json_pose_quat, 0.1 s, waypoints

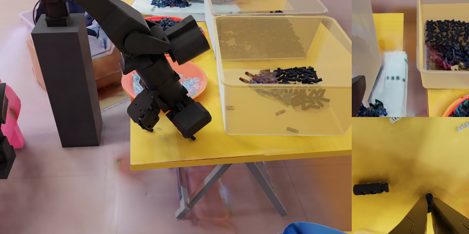R 363 -212 17, 38 19 -90, -44 90 1, 3. L 349 316 304, 79 2 -62, 2 -100 -1, 86. Camera 308 -787 499, 4 77 -64, 100 -6 0
{"right": {"position": [0.363, -0.212, 0.017], "rotation": [0.212, -0.217, 0.951, 0.053], "gripper": 0.003}, "left": {"position": [0.349, 0.316, 0.304], "rotation": [0.010, -0.900, -0.004, -0.436], "gripper": 0.086}}

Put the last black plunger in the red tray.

{"right": {"position": [0.363, -0.212, 0.036], "rotation": [0.213, -0.221, 0.950, 0.052], "gripper": 0.000}}
